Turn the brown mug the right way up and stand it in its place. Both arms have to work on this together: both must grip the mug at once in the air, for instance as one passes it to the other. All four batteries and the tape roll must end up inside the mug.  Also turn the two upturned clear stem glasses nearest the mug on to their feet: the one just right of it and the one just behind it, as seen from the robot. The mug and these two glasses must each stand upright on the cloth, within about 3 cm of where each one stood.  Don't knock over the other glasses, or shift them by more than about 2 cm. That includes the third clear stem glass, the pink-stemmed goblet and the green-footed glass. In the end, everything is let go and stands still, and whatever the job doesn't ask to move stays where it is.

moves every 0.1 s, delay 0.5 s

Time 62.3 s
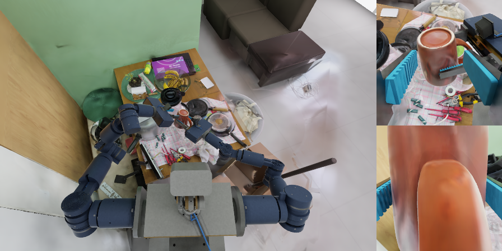C560 R494742400422500563554553566074e619755328 L488722394559570539556499417032e403721348

R500500500460500534490
R499501499460500534490
R499501498460500533490
R499501498460500533490 Le509505498
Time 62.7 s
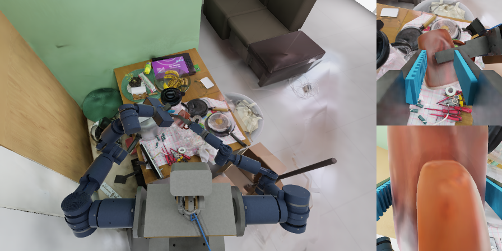C560 R494743400422501562513598514074e613764319 L488722394559571539556499417026e404722348

R499501499478499519490 Le509504498
R498500499496499504490
hold
hold
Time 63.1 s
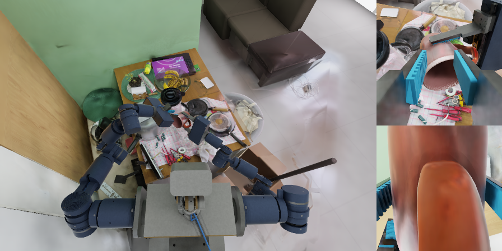C560 R494743400422501563465582454074e606769312 L488722394559571539556499417026e405723348

hold
L496504498e494503499
L485516492e476510497
L473531481498499500500e455516493
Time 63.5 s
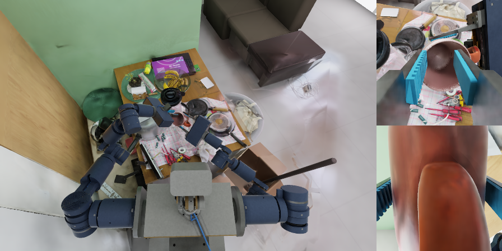C560 R493743399421501562453563439074e602771309 L488722394559571539556499417026e404724347

L467542468495500501500e444518487
L467546458493502502500e443515483
L472541456492502502500e451510483
L482527469494501502500e470505488
L493510488e490502495
L498502499
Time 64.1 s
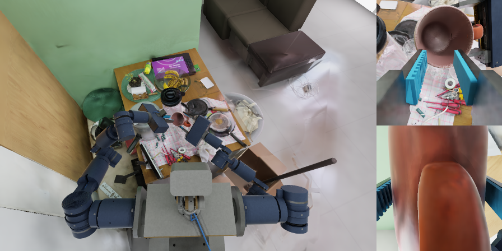C560 R493743399421501562453563439074e602771309 L479733385559572537556496418026e391729344

hold
hold
hold
L502501503e503503500
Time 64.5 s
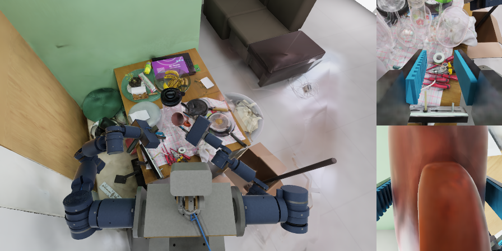C560 R493743399421501562453563439074e602771309 L471745372558576530555491417026e376732339

L507507513500500499500e509510499
L513517524499499498500e517518497
L517527531497499498500e525525495
L519538535495499499500e531528493
L521549532494499499500e535531489
L520561525493500500500e538532485
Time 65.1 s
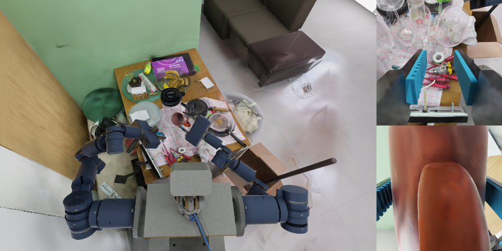C560 R493743399421501562453563439074e602771309 L472747374558576530555491417026e379735338

L519569515492501501500e538530482
L519573504491501502500e538527480
L518570493491503502500e535522480
L517562484491504502500e530517482
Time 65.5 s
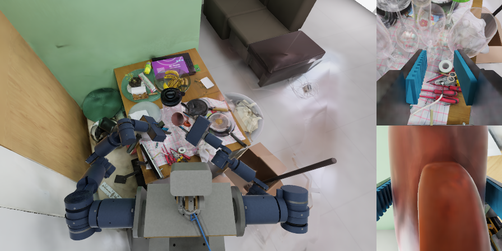C560 R493743399421501562453563439074e602771309 L479763389559576526556485418026e390745335

L513546484493503501500e521512486
L509528488496502500500e512507491
L503510496e504503496
hold
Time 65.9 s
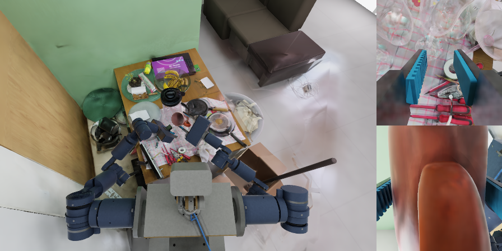C560 R493743399421501562453563439074e602771309 L487794392558581514553476419026e405756328

hold
hold
hold
L502506499
